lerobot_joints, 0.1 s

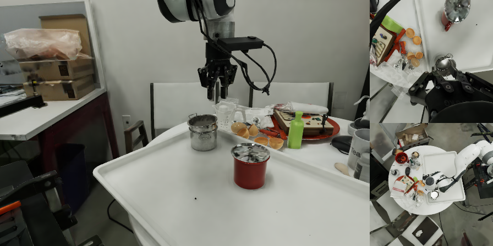R joints -8 55 24 -78 -26 124 -57, 706 124 178, -6 -1 -100, -99 16 6, 44. Camera 158 -363 403, 59 70 -39, 75 -66 -6
{"j1.pos": -8.1, "j2.pos": 54.9, "j3.pos": 24.3, "j4.pos": -78.1, "j5.pos": -26.2, "j6.pos": 124.4, "j7.pos": -57.4, "grip.pos": 51}

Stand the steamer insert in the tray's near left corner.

{"j1.pos": -4.8, "j2.pos": 59.2, "j3.pos": 23.4, "j4.pos": -70.6, "j5.pos": -26.0, "j6.pos": 120.3, "j7.pos": -55.8, "grip.pos": 50}
